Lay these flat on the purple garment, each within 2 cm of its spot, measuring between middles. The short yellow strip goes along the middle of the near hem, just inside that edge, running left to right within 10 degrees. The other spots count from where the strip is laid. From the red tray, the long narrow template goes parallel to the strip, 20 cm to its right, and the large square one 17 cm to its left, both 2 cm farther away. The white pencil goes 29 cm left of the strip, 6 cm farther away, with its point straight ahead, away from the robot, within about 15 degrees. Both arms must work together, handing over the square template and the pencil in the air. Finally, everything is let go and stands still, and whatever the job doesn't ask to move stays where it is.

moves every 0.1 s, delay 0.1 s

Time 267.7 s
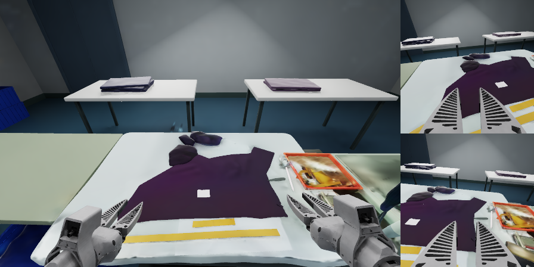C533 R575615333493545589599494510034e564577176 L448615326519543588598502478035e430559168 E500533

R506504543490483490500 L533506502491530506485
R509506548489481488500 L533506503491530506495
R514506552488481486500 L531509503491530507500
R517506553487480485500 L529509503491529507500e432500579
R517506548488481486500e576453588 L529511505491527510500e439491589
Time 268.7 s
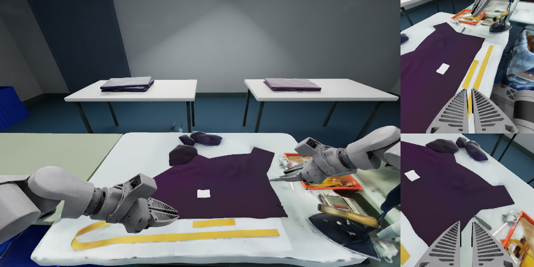C534 R584633366476584549571481568024e622575250 L478630325560575527543497410010e379564236 E500533

R525490530496490490500 L508504516500506511500
R527485533498491489500 L507502518501505510500e502482556
R525488530497491489500 L508500518501505508500e505485554
R522490529496490490500 L505499521501504509500
R525493527495489489500 L507500519501503509500
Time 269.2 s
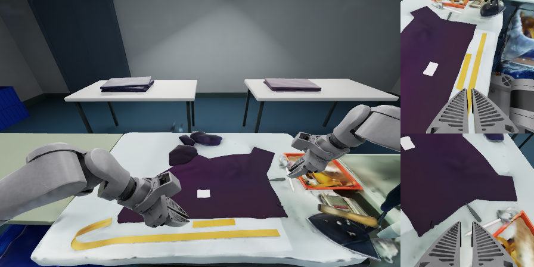C534 R596637374486594532553480582024e623564268 L486637325550585514532497405010e381558265 E500533

R529496524494488488500 L511498520502503508500
R537499520493487485500 L509498523502503508500
R545503517492486482500 L507496526503503508500
R550504513493486481500e494475525 L511497526503503510500
R555494516496487481500 L516501523501504511500e539460561
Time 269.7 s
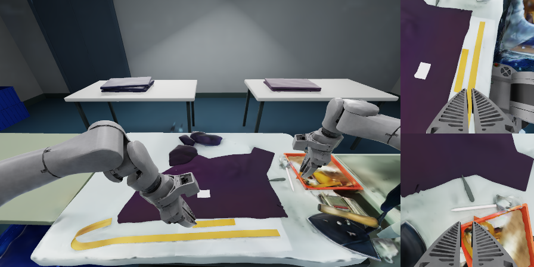C534 R617643379507599514528485595024e617561283 L492643326538592507525497403010e391548291 E500533

R559496512496487480500 L523502531502506514500
R560505503494487479500 L532507530501508516500
R560507501493487479500 L537510526500510517500
R559509500493487479500 L537511524499510517500
R550508500494489483500e497499504 L529509515499507513500e586471520
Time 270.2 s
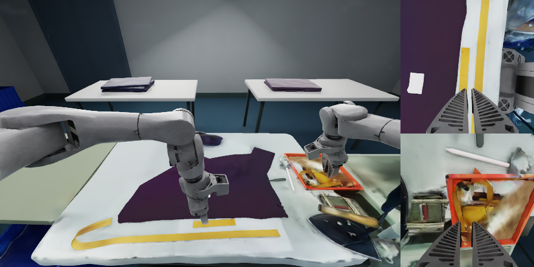C534 R648645380540591508500491600024e615557289 L503652332513599500514498401010e423532318 E500533

R541507500495491486500e499498503 L520504512500505509500e562476507
R528499505498494490500 L513499508501502503500
R516499504499496494500 L506497506
R507499502500498498500 L501498502e506489499
R502499501 Le506489499
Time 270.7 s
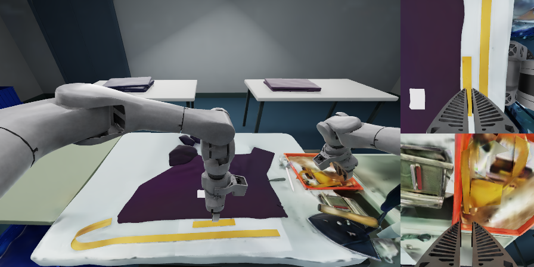C534 R664647380555583508487499599024e614557290 L509655335502600498509498400010e446525322 E500533

L502496506
L501498504
L497501501
L497501501
hold
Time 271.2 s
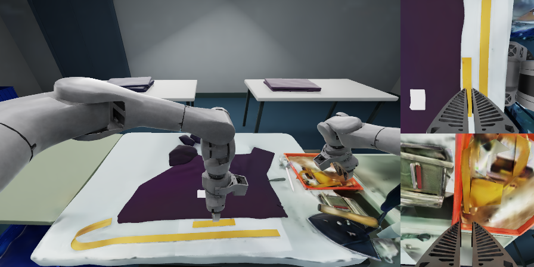C534 R664647380555583508487499599024e614557290 L510654335502600499509499400010e447522322 E500533

hold
hold
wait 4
L501505500
L501510501
L501515502e513496500
